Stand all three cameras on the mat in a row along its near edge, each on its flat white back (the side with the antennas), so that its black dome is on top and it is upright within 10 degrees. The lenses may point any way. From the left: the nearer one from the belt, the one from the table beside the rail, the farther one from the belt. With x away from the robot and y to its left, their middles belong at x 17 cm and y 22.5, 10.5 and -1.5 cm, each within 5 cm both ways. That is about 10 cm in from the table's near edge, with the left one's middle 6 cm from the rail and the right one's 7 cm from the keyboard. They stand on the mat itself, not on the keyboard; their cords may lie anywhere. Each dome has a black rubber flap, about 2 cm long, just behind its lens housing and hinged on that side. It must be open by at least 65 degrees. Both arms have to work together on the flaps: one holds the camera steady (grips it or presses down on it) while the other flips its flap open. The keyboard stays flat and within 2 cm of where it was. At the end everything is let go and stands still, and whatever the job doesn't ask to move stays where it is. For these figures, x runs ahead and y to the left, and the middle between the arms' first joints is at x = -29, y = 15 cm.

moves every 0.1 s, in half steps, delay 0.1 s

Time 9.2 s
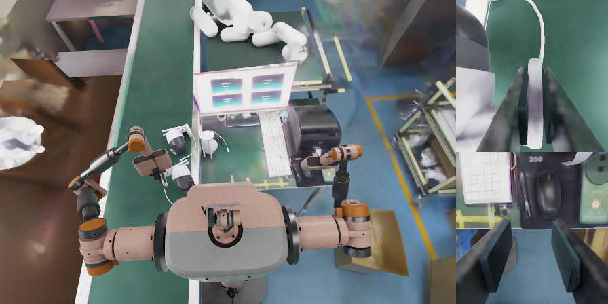C560 R595779391498596529600501504032e617776331 L419771373514596474405506470009e345734354

hold
hold
L516502501498500496493e508506502
L558508503493496484493e522524503
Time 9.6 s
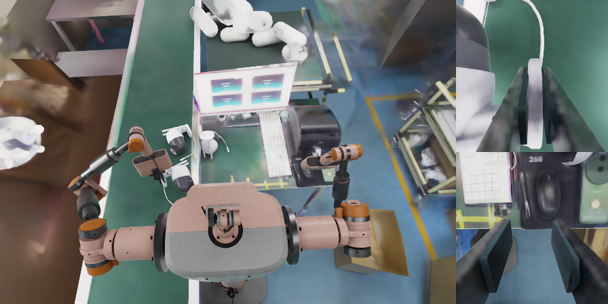C560 R595779391498596529600501504032e617776331 L419772373514595473405506470009e346735354

L612512505488490465493e540546500
L660510507482484449493e558568493
L690498515477478437493e573582485
L705482523471470431493e585590476
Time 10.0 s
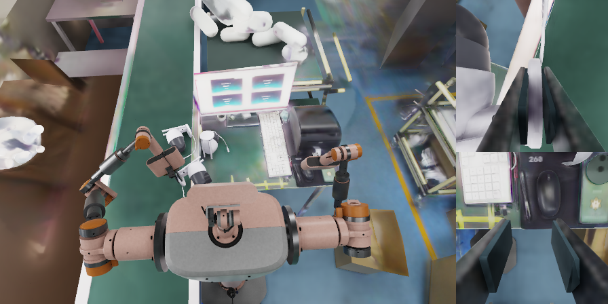C560 R595779391498596529600501504032e617776331 L444773375542585467413528461009e354745353

L705468537467464428493e596592466
L690460553465460430493e600588458
L661456565463458434493e598578452
L629460572465458442493e590566450
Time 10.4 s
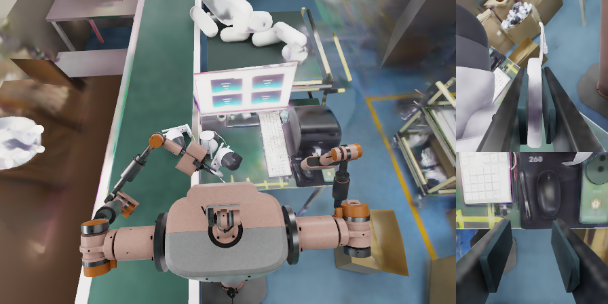C560 R595779391498596529600501504032e617776331 L483767384584545470448551432009e372762347

L597472570468462455493e578552453
L565484557473470467493e562538463
L536490536485482479493e537522476
L513496513494492492493e514508491
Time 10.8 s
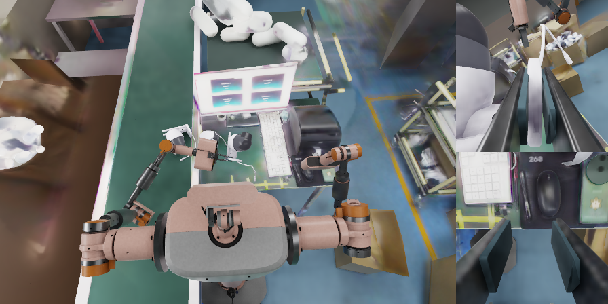C560 R595779391498596529600501504032e617776331 L501763397598514486481545413009e386772339

L502498502
hold
hold
hold
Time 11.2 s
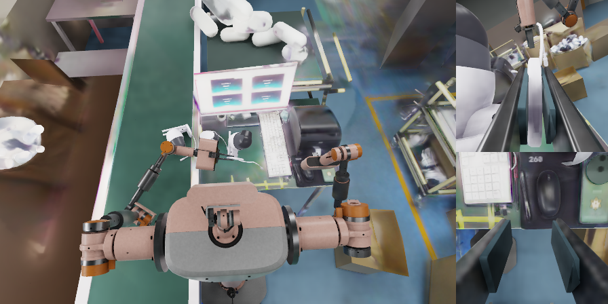C560 R595779391498596529600501504032e617776331 L501763398599511488484544412009e387773337

hold
R494502502500500502500e498500500
R476508505500504510500e490504496
R452514506497506522500e478510491
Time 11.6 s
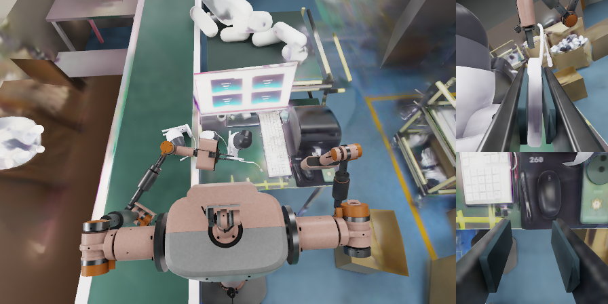C560 R594779391497596529600502503032e616776331 L501763398599511488484544412009e387773337

R426520507494508534500e465516484
R406522508492514544500e457518478
R386522505488518551500e449520474
R370516502481520557500e441522469
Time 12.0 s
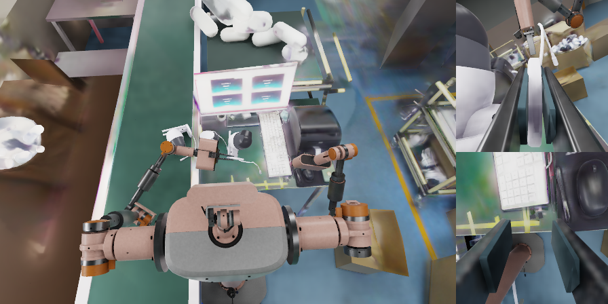C560 R578783393475593527596528493032e610779327 L501763398599511488484544412009e387773337

R360508498477524565500e436520465
R356494495471528571500e432520459
R360482494465530572500e430516457
R368470496459530572500e430512457
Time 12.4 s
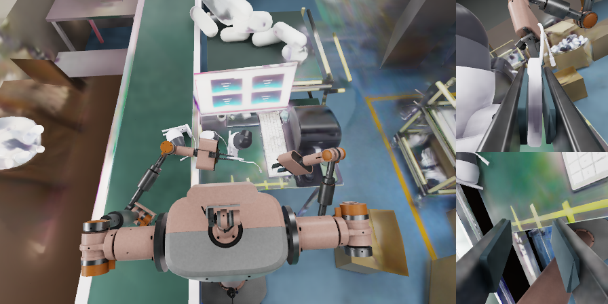C560 R550783393438576520569564467032e597783320 L501763398599511488485544412009e387773337

R380460497455530574500e430510455
R398454501451528572500e432506455
R416452504449526566500e438502459
R434452509453524560500e444500461
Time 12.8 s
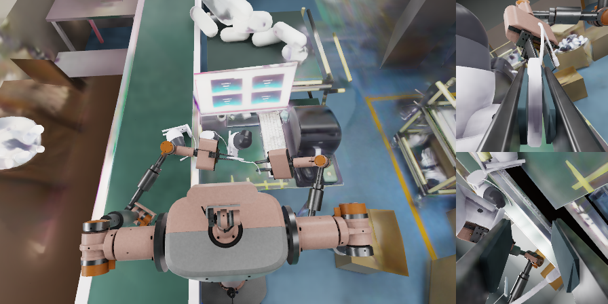C560 R526774394411543517521571432032e584785312 L501763398599511488485544412009e387773337

R451458512458520552500e450498464
R465468510462514542500e459496472
R478476509472510533500e471496481
R490486508485506519500e483498485
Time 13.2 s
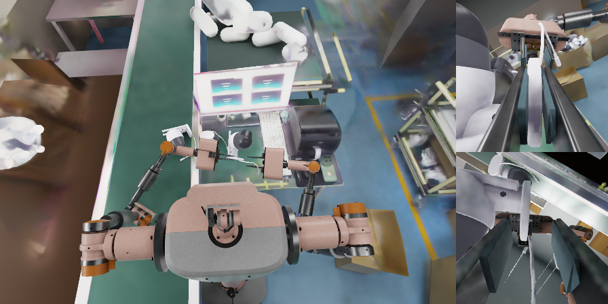C560 R517766396404516521489550414032e575785306 L501763398599511488485544412009e387773337

R496496504494504508500e492500494
hold
hold
hold
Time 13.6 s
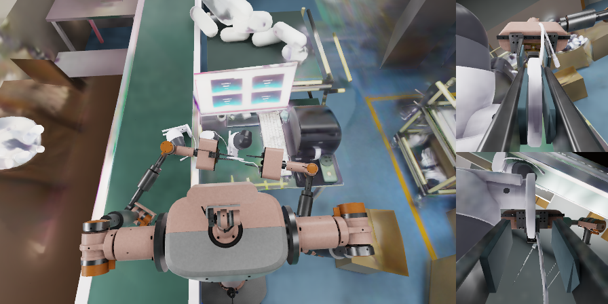C560 R516766397403511523484544412032e573785304 L501763398599511488485544412009e387773337

hold
R482502505500496500500e506500510
R447512518502492498500e515502527
R439516519502490498500e517502529
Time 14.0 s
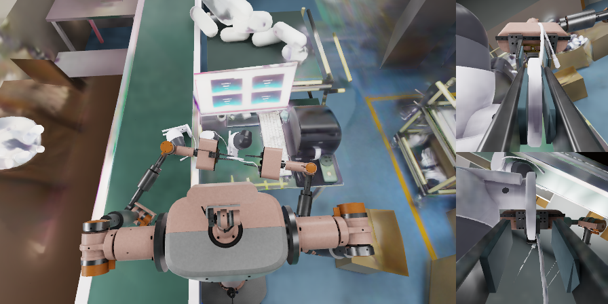C560 R515766397403511522485544412032e573785304 L501763398599511488485544412009e387773337

R466510508500494498500e509500516
R492504500
hold
hold
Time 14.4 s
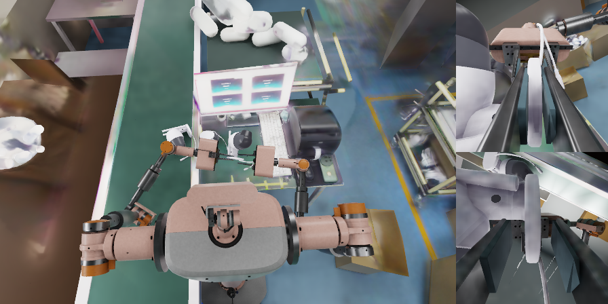C560 R507767399402511518489545411032e575785308 L501763398599511488485544412009e387773337

hold
R500500500500500500468
R500500500500500500468
R500500500500500500487
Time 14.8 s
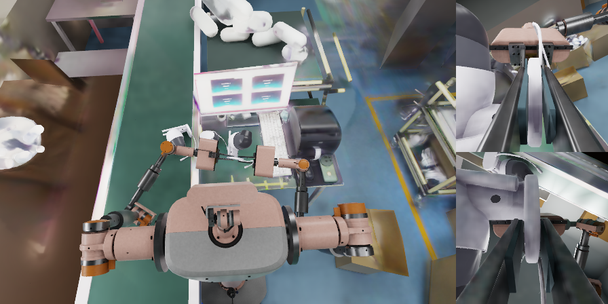C560 R507767399402511518489545411013e575785308 L501763398599511488485544412009e387773337

R500500500502500500492
R500500500502500500492
R500500500500500500492
hold
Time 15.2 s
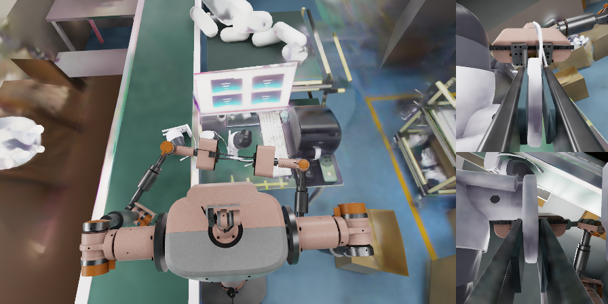C560 R507767400402511519488545411009e575785308 L501762398599511489485545412009e387773337

hold
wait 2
L500500500500500500521
L500500500500500500521
L500498502500500500510
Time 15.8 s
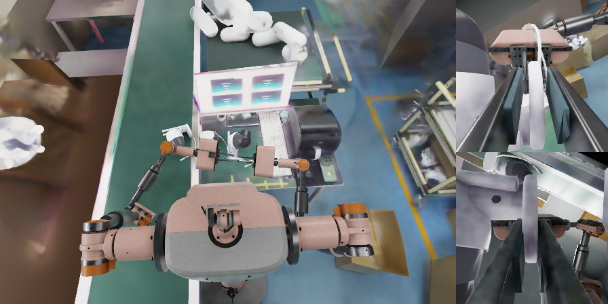C560 R507768400402512519488545411008e575785308 L501762398599511488484545412019e387773337

hold
hold
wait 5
L490498502504506506500e491488518
L460488504509516522500e465456556
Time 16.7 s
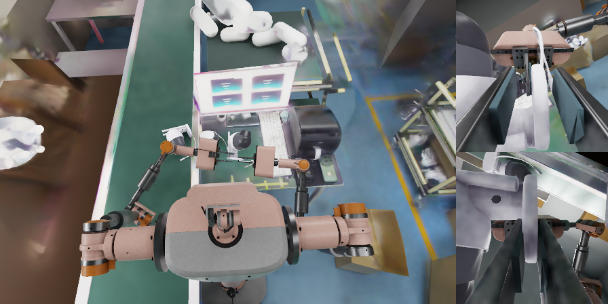C560 R507768399402512518489544411008e575785308 L501762398599511487484546413029e386771340

L419476514516524541500e438416593
L387468527520526551500e425388605
L380462535518520551500e430384591
L411470528512510537500e451414558
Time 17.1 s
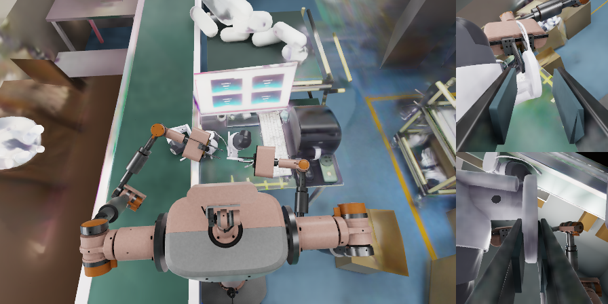C560 R507768399402512518489544411008e575785308 L485756401588540475458545422029e377757354

L459484514507504514500e477462523
L490496504
hold
hold
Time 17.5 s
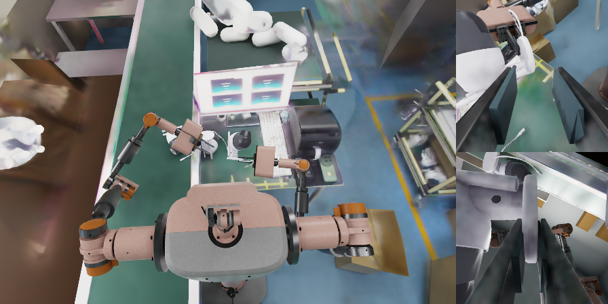C560 R507768399402512518489544411008e575785308 L476753404583550475450544425029e371747361

hold
R488504493500494494493e504500508
R463516474501482482493e509498528
R440538451502468464493e518496553
R437562437502460448493e525490573
R457580438503460434493e528484585
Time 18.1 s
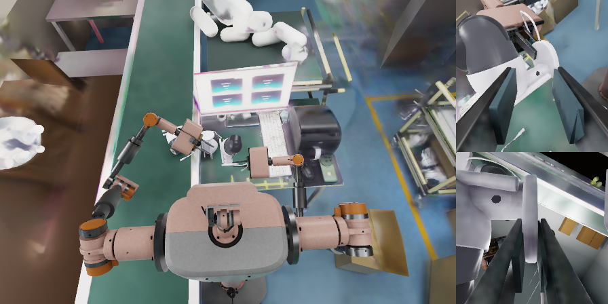C560 R499774393404529503510544411008e578784315 L476753404583550475450543425029e371747361

R488592449505464428493e530480589
R517590469507472432493e530478581
R535574486507482442493e525480565
R530546497506492462493e516486541
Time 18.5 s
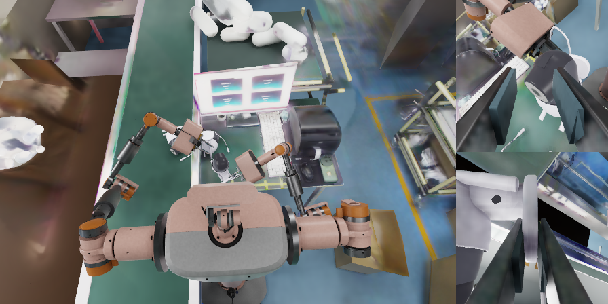C560 R498791383430569485548531418008e583780331 L476753404583550475450543425029e371747361

R512518501503498484493e507494516
R502504500
hold
hold
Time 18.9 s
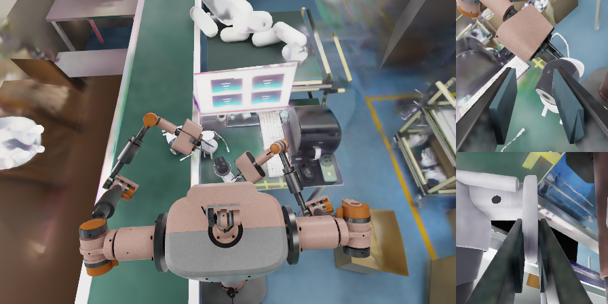C560 R501795383439577484554526420008e585779335 L476753404583550475450543425029e372746361

hold
L513506489502506508500e511490513
L540518464509522526500e544464540
L563530441520542549500e585428570
L561534437531552565500e614396583
L538528456541548574500e621382574
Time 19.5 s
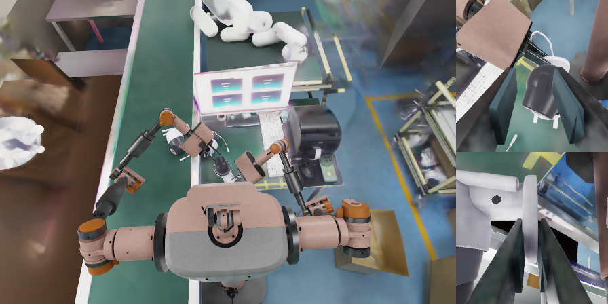C560 R501795383439577484553526420008e585779335 L483758397567566466432537436029e380740368

L513514481543538566500e608390553
L500502498532524545500e573424529
L500498502513510519500e534466512
hold
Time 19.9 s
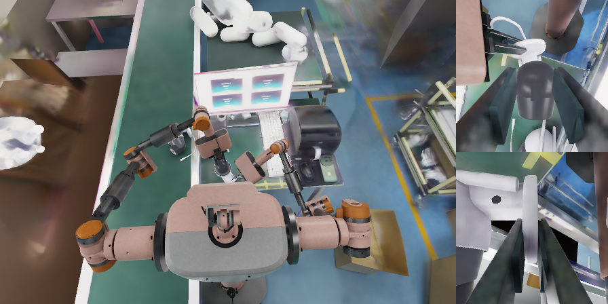C560 R501795383439577484553526420008e585779335 L487761391522595476407512465029e400720379

hold
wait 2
L500502500500500500494
L500504500500500500494
L500504500e519534489
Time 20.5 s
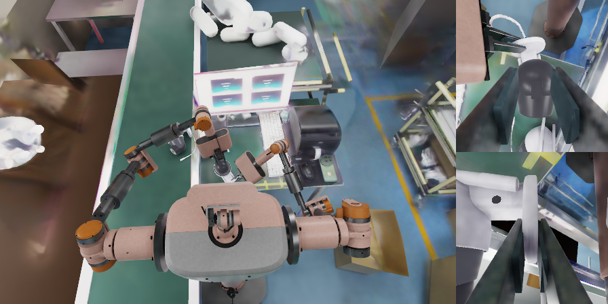C560 R501795383439577484553526420008e585779335 L487761391521595476407512466025e401720379

L498506500e523542485
L502506496
L502504496
L500504500
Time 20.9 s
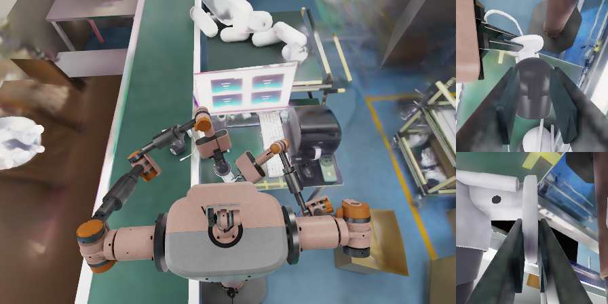C560 R501795383439577484553526420008e585779335 L487763391520595476407511465024e403724377

L500504500e512520493
L500504500e514522491
L502504498
L500506500
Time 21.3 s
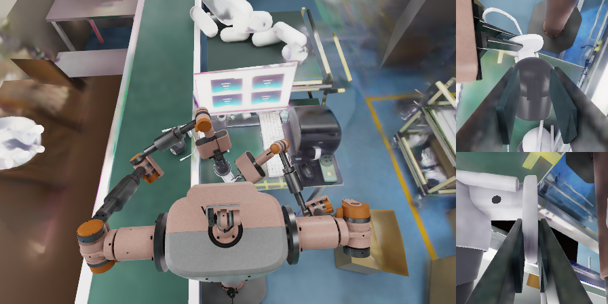C560 R501795383439577484553526420008e585779335 L486764391520595476407511465024e405727376

L498506500
L498504500
L500504500
L500506500
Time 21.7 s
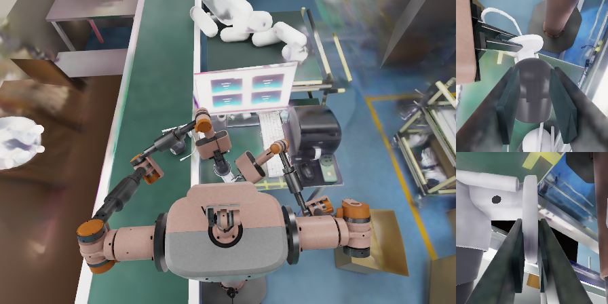C560 R501795383439577484553526420008e585779335 L486765391520595476407511465024e405728376

L500506500
L500504500
L500504500e508508496
L500504500e508508496
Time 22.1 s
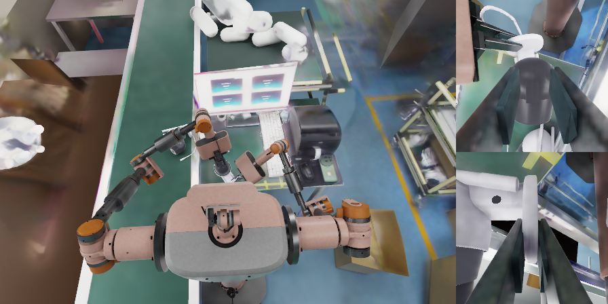C560 R501795383439577484553526420008e585779335 L486766391520595476407511465024e405729376

L500504500
L500504500
L500506502
L500506500
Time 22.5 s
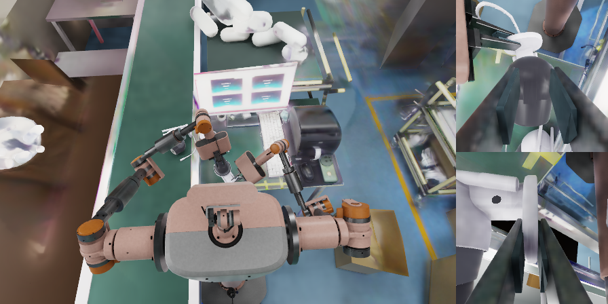C560 R501795383439577484553526420008e585779335 L486767391520595476407511465024e405730375

L500504500
L500504502
L502506502
L500506502
